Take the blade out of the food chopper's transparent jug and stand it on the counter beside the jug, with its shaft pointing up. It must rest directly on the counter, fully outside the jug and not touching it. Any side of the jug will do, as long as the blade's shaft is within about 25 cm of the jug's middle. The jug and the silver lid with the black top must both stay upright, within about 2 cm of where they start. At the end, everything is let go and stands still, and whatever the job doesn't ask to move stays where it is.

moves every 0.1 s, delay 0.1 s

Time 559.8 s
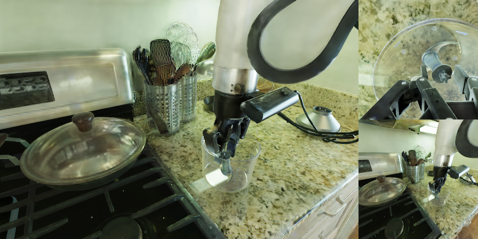C527 R527577344500600500422500437041e605439294

R502496499
R501496499
R501498499
hold
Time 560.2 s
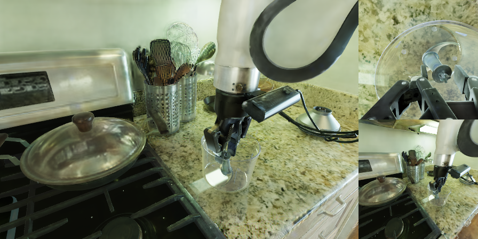C527 R527576344500600500423500437041e606439293

hold
hold
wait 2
R499501500499500499460
R499501500499500499460
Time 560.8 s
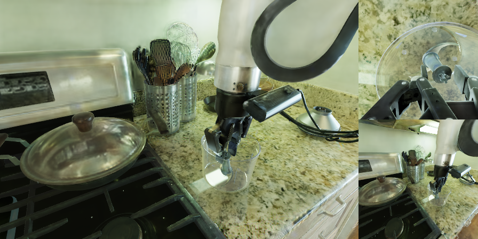C527 R528576343500600500423500437038e606438293

R499501500499500499462
R499501500499500499472
R500501500499500499473
R500501500499500499473
R499501501499500500473
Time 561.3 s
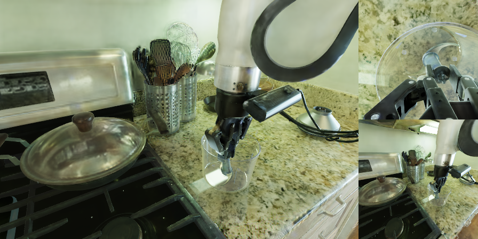C527 R528576343500600500423500437027e606438293

hold
hold
R498501501
R498501501
R500494499
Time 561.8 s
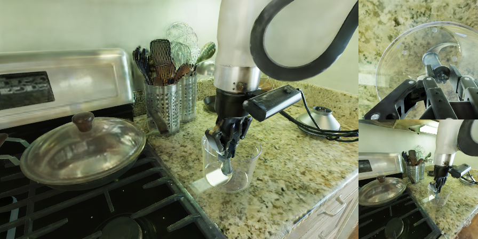C527 R528576343500600500423500437027e606438293

R502487497
R502479497
R503471496
R503456496
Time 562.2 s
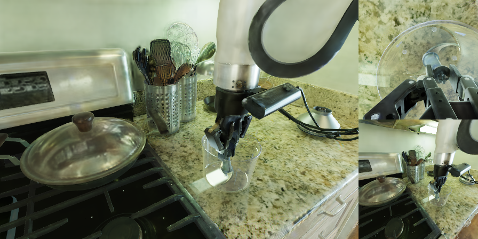C527 R528575344501600499422500437027e607438292

R503444495
R502432495
R503426495
R510424498500498503490
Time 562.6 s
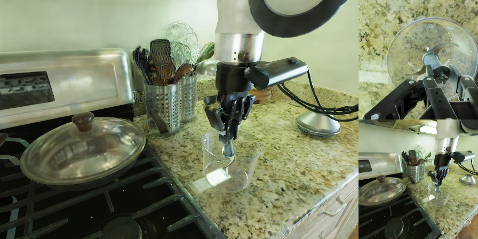C527 R527561344501600499421500438027e611434286

R517426502499498505490
R530447509499498505490
R540468516498498505490
R546486519498498505490
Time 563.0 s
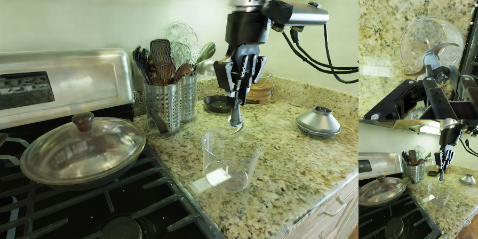C527 R532539347498600498422497438027e619430277

R538498513498498504490
R538506511499498504490
R537510511500498504490
R540513514500498505490
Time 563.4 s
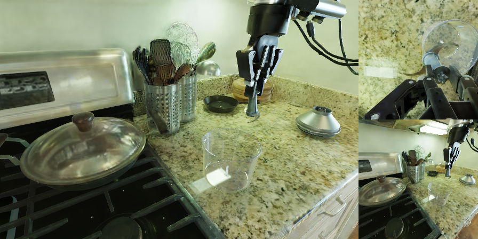C527 R543540353496600495422494438027e623430275

R533510512501498505490
R532515512501499505490
R530520512501499506490
R532526513501499507490
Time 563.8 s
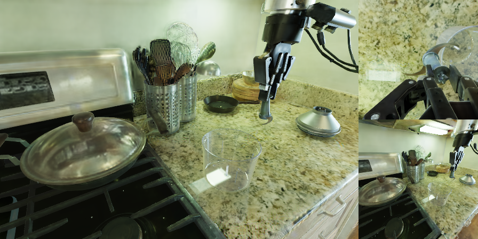C527 R553545358494600493422491438027e624430276

R526522511502499506490
R522529510502499505490
R518535509502498505490
R517543509501498506490
